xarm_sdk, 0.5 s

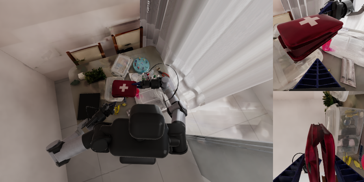R 414 55 197, 2 100 -8, 0 -8 -100, 62. L 257 203 179, 75 -59 -29, -62 -78 0, 0. Camera 34 20 1237, 30 0 -95, 3 -100 0
right.set_servo_cartesian([413.6, 54.7, 196.9, -94.8, -0.1, -0.9])
right.set_gripper_position(514)
left.set_servo_cartesian([256.5, 203.1, 179.3, 179.6, -73.1, -37.9])
left.set_gripper_position(0)

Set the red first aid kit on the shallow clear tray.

right.set_servo_cartesian([405.9, 38.3, 196.0, -94.2, 0.2, -5.5])
right.set_gripper_position(184)
left.set_servo_cartesian([256.6, 203.1, 179.4, 179.6, -73.1, -38.0])
left.set_gripper_position(3)
